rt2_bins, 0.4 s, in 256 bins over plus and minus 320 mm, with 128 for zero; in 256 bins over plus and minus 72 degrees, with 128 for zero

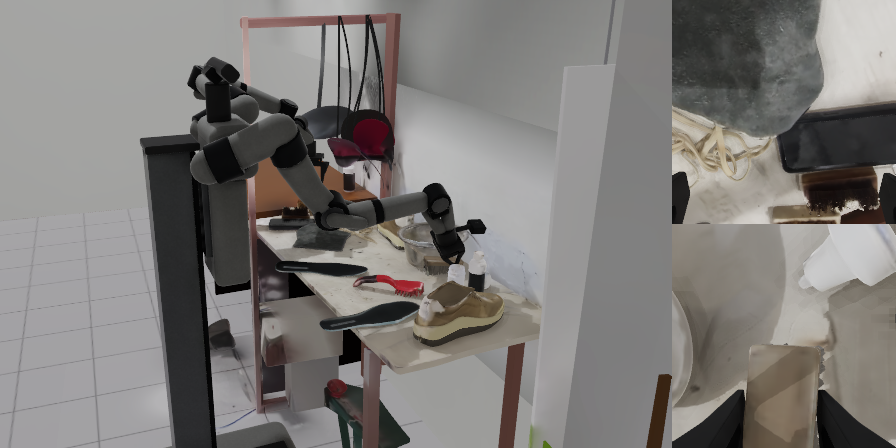R 603 -116 85, 41 27 -87, -10 -94 -34, 33. L 357 405 200, 0 0 -100, -87 49 0, 89. Camera -363 -1632 837, 35 87 -34, 93 -37 0

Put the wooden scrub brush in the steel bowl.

0 128 129 128 128 128 128 255 128 128 128 128 128 128 2
